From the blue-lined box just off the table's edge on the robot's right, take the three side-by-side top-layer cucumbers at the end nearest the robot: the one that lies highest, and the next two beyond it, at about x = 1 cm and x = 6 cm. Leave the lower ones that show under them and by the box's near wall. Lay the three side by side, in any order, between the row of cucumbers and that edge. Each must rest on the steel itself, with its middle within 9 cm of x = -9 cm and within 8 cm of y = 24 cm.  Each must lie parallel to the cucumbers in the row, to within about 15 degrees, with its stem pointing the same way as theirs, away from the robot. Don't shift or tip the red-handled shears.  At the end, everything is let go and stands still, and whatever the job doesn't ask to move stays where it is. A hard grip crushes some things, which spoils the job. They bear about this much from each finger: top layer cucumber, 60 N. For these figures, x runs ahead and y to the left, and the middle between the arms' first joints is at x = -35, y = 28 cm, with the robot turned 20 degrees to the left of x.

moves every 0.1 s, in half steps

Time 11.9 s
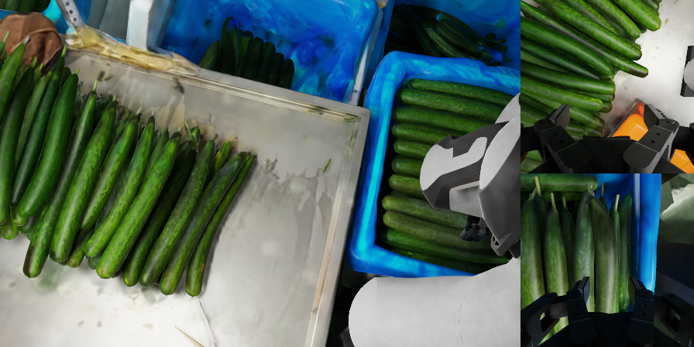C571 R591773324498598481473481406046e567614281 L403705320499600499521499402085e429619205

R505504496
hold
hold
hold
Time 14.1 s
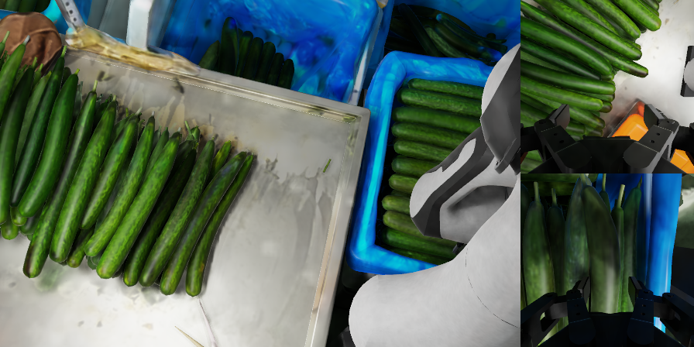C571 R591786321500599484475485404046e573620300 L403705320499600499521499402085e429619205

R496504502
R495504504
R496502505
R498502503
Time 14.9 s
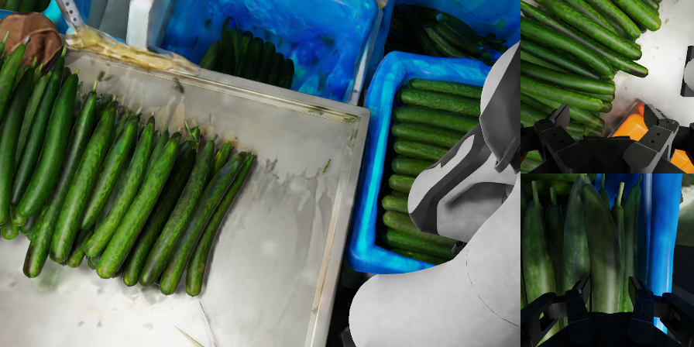C571 R591786321499599484474485405046e573620301 L403705320499600499521499402085e429619205

hold
hold
hold
R500500500500500500460
R499500502500500500460
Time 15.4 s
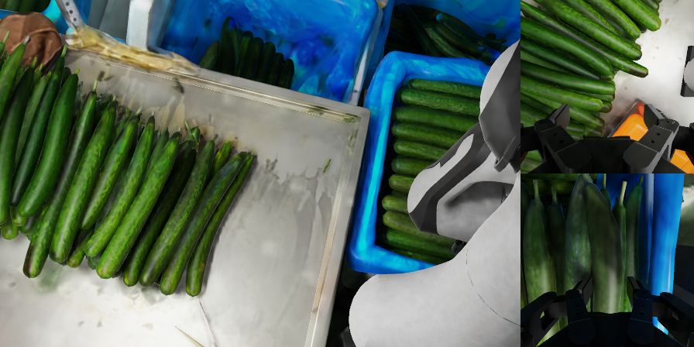C571 R591786321499599484474485405042e573620301 L403705320499600499521499402085e429619205

R500500500498500499460
R499502494497502500466
R498502493497502500467
R498502493497502500467
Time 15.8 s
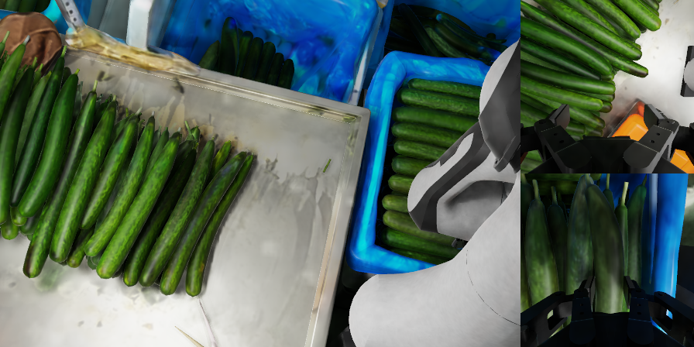C571 R591786322500599485474486404033e572621301 L403705320499600499521499402085e429619205

R498502493
R498502493
R498502493
R498500493
R498500493
R498500493
R498500493
R498500493
R498492496
R498484496
R498460503
R497434510497498500490
R490402533497492500490
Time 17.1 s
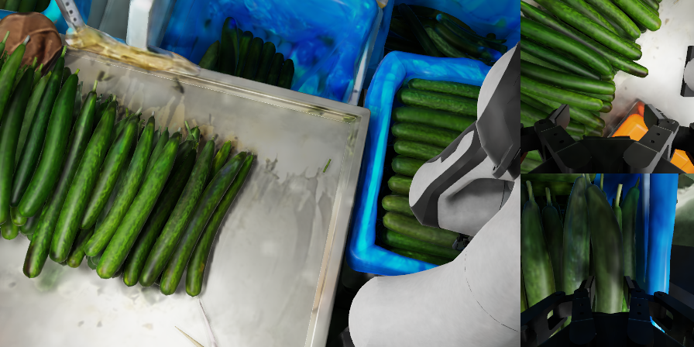C571 R591784321499598480474481405033e571619297 L403705320499600499521499402085e429619205

R485374559502484501490
R465368582504470501490
R449374590506460502490
R424396583506444502490
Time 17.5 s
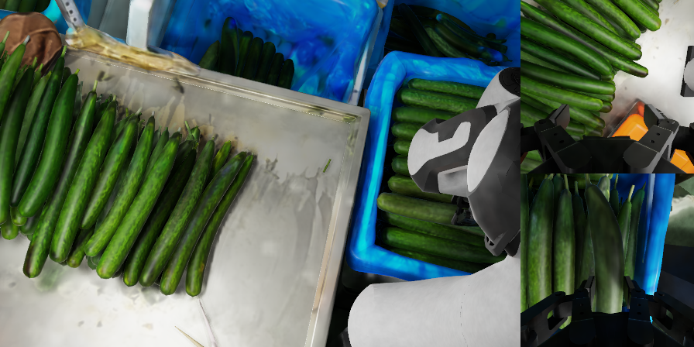C571 R587772329499597477483478404033e566614283 L403705320499600499521499402085e429619205

R407416575506434502490
R394436560505426504490
R387448552506424505490
R385456538505422506490
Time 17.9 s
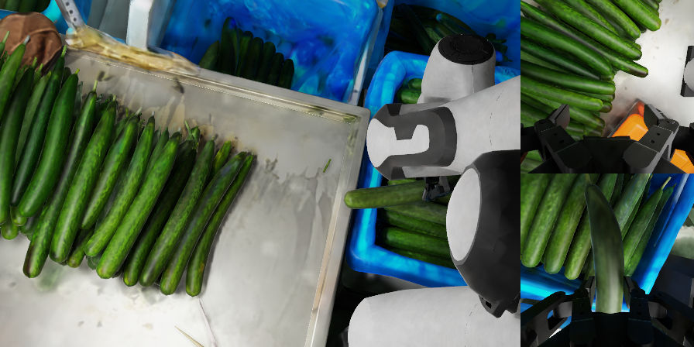C571 R571764338506597478516478404033e561613277 L403705320499600499521499402085e429619205

R386458531505422506490
R387460517504422505490
R385462505504422505490
R384464490502422507490
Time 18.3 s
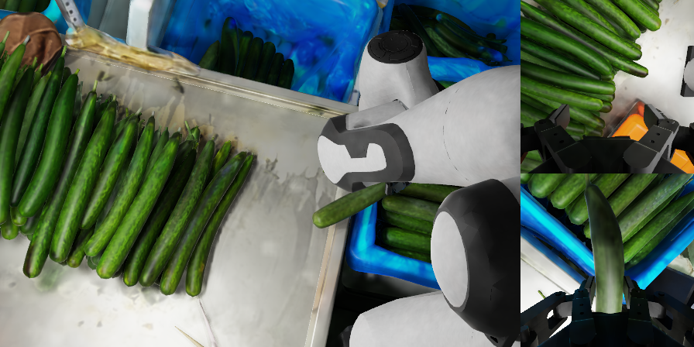C571 R553762340512597481552477417033e558612275 L403705320499600499521499402085e429619205

R384464477502422507490
R387468464504424505490
R390472453502428504490
R402480447502436504490
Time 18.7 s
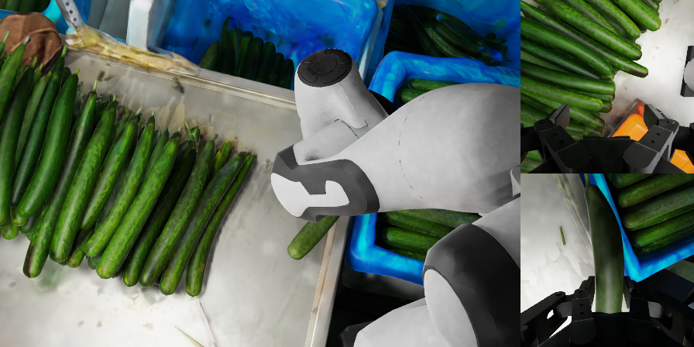C571 R533761333518597485581477446033e555612272 L403705320499600499521499402085e429619205

R414488447502444504490
R440506459504460505490
R461520472506472505490
R477532490505482506490
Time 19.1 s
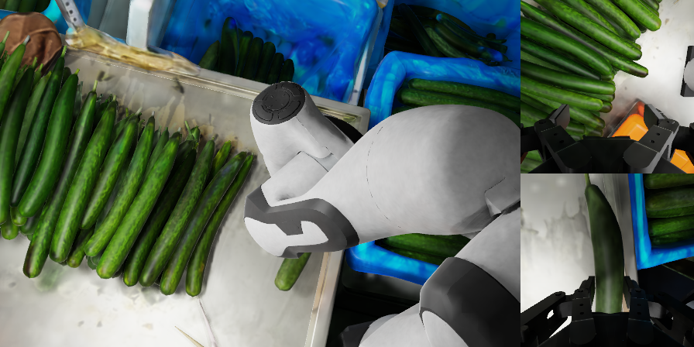C571 R523763326521597487589476462033e554612271 L403705320499600499521499402085e429619205

R489540501505488506490
R493536510506492505490
R496532515506494505490
R498524519508494503490
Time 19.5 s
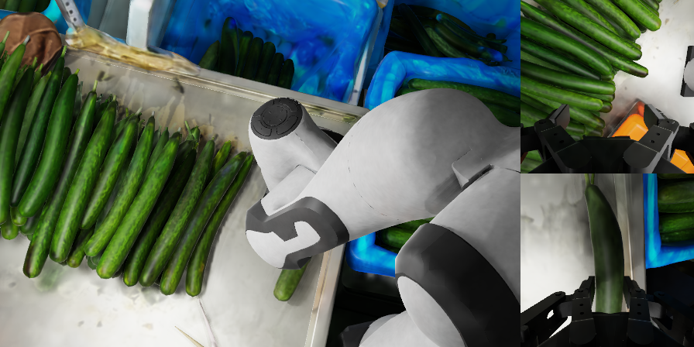C571 R522770323520597486591476466033e549613278 L403705320499600499521499402085e429619205

R500516523509496504490
R501510526510498503490
R502506527510498503490
R501500528510498503490
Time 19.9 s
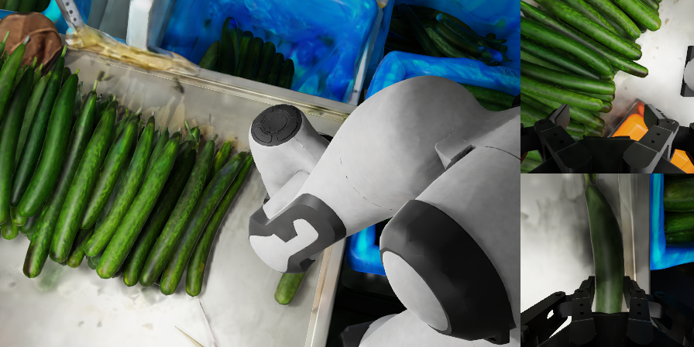C571 R522773322520597486591476467033e547614282 L403705320499600499521499402085e429619205

R499498527510498503490
R499494527510498503490
R499494527510500503490
R499494527510500503490
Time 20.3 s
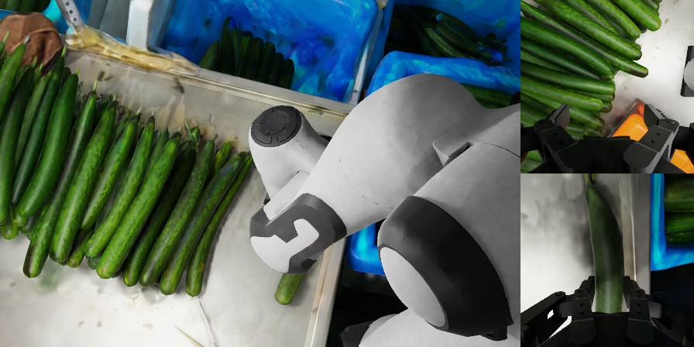C571 R522773322520597486591476467033e547614283 L403705320499600499521499402085e429619205

R499494527510500503490
R499494527509498504490
R499494527509498504490
R500494523508498503490
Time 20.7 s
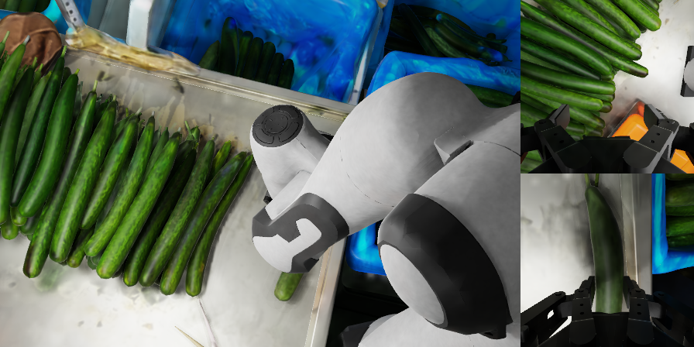C571 R522773324519597488592478466033e547614283 L403705320499600499521499402085e429619205

R501494516
R500494507
R498494503
R499496502
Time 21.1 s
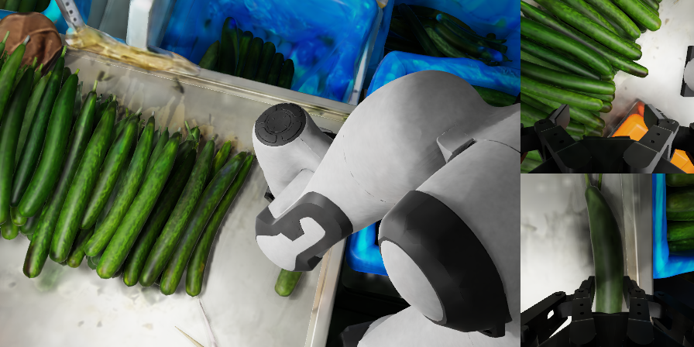C571 R522773326518598490592479466033e548614283 L403705320499600499521499402085e429619205

R498496499
R498496499
R498496499
R498496499
R500496497
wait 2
R502498497
R502500497
R504500495
R504500495
R504500495
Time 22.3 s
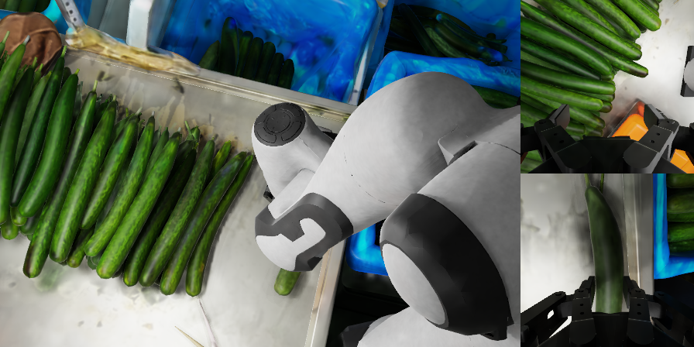C571 R522773326518598491592480467033e548614283 L403705320499600499521499402085e429619205

hold
hold
hold
hold
hold
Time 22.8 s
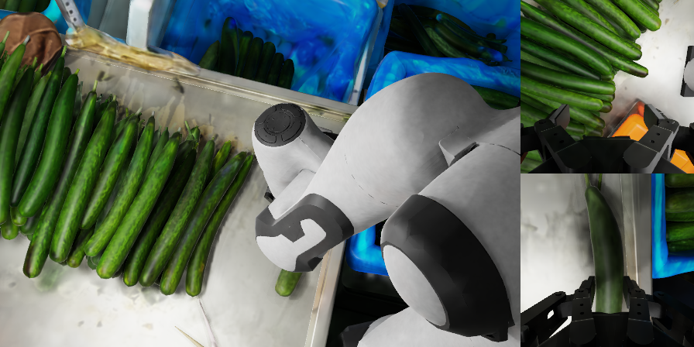C571 R522772326519598490592479467033e548614282 L403705320499600499521499402085e429619205

R497498500500502500514
R498498499500502500507
R497492500500500500507
R497486500
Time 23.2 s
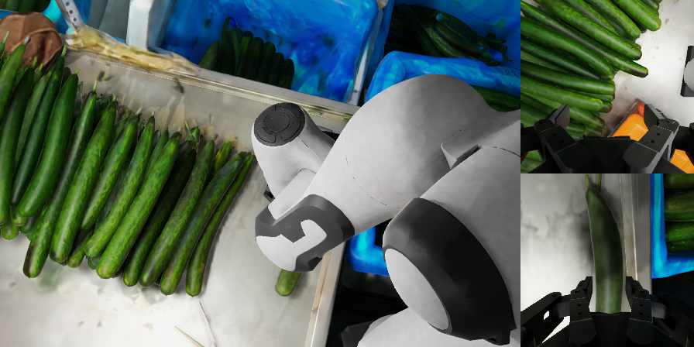C571 R522772326519598491592479466039e549614281 L403705320499600499521499402085e429619205

R500464503499502502500
R504446505
R517428518500510503500
R529418532501516506500
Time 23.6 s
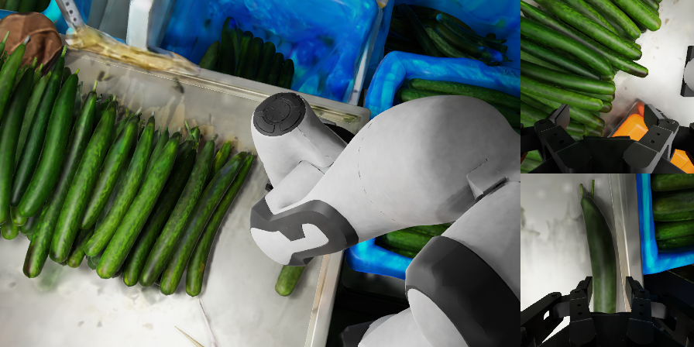C571 R524765327520597490590478462039e552613273 L403705320499600499521499402085e429619205

R546430545502528507500
R560446556501536508500
R574470561501548506500
R581488565501558506500
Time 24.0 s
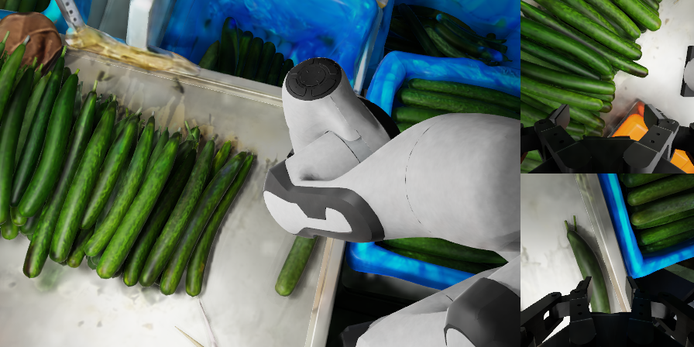C571 R532756334516598490582481445039e558612265 L403705320499600499521499402085e429619205

R586504558499566504500
R590512551499572502500
R595522540499574502500
R599528533497574500500
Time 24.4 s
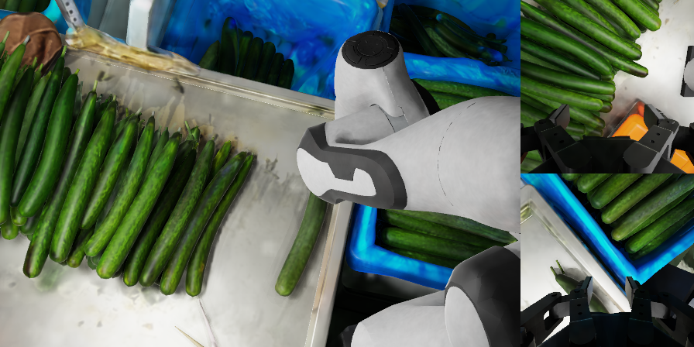C571 R543755340511599487562483423039e559612266 L403705320499600499521499402085e429619205

R606536523499574502500
R612540518499574502500
R621546510500574503500
R628550504502574501500
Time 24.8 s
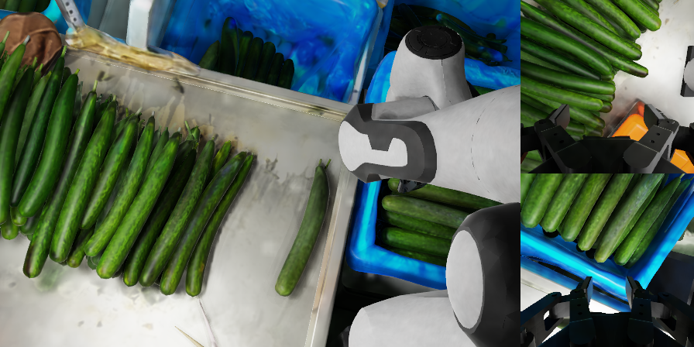C571 R561759340505598483526482405039e561612270 L403705320499600499521499402085e429619205

R635558495502574501500
R639564486503574500500
R634570476503568500500
R626576470504560498500
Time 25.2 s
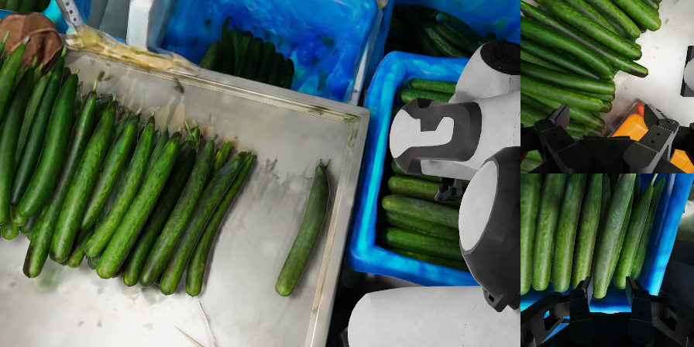C571 R580765338498599483491483402039e564613276 L403705320499600499521499402085e429619205

R603574468504548498500
R584572469504538498500
R561560476504526498500
R547550481504516498500
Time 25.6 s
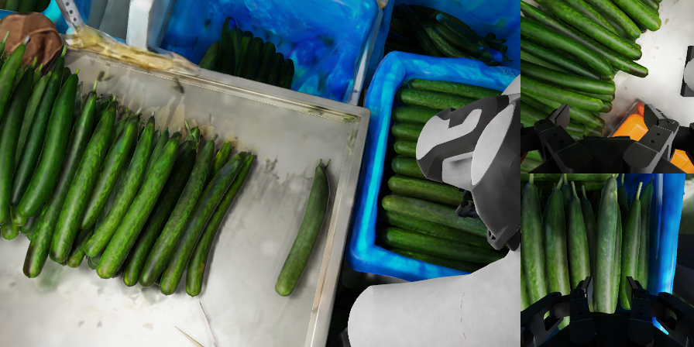C571 R590772333495599486472485405039e567614284 L403705320499600499521499402085e429619205

R536536490502506497500
R528526493
R524520495
R522516497
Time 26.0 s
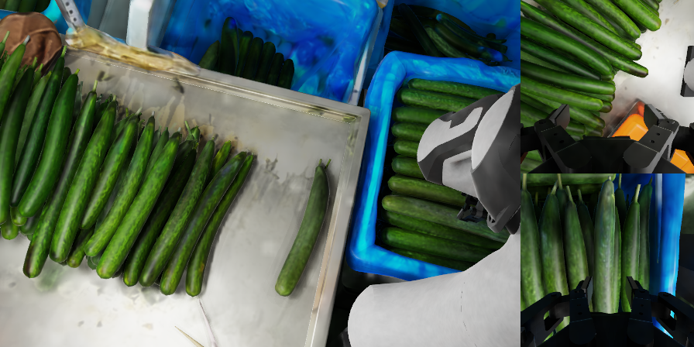C571 R591774332495599486470485406039e567615287 L403705320499600499521499402085e429619205

R521516499
R521516499
R520516497
R515512497
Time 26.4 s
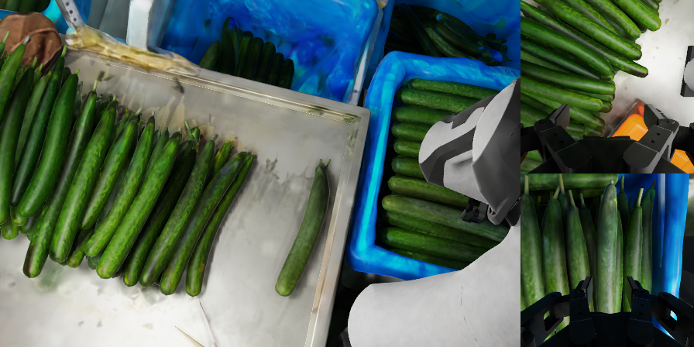C571 R593775332496599487470486406039e568615289 L403705320499600499521499402085e429619205

R508508499
R503502502
R501498506
R501496506
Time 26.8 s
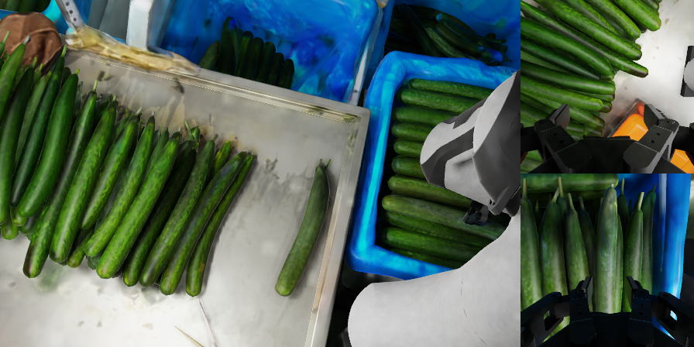C571 R594776332496599487470486406039e568616291 L403705320499600499521499402085e429619205

R499496504
R497498500
R497498500
R496498499
R496498499
R496498499
R496498499
R496498499
R496498499
R496498499
R496498499
R496498499
hold
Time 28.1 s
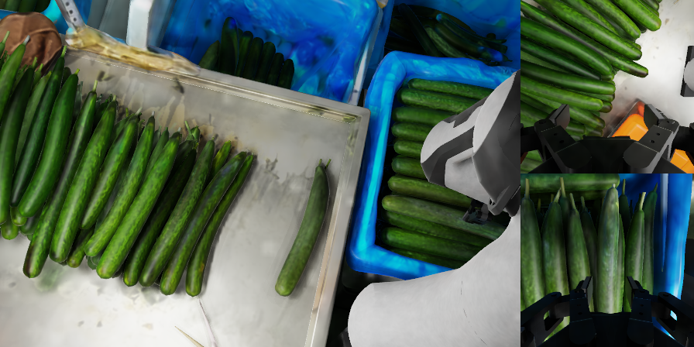C571 R594776332496599487470486406039e568616291 L403705320499600499521499402085e429619205

hold
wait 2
R500506500502502501507
R500512500502502501507
R500526497
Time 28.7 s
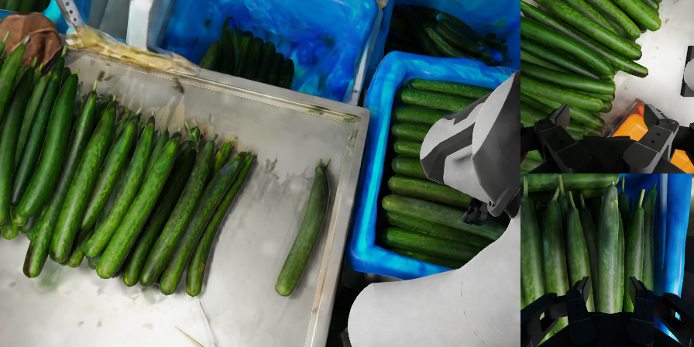C571 R594776332495599487469486406046e568616291 L403705320499600499521499402085e429619205

R501540496
R505554494
R510564490
R514566488
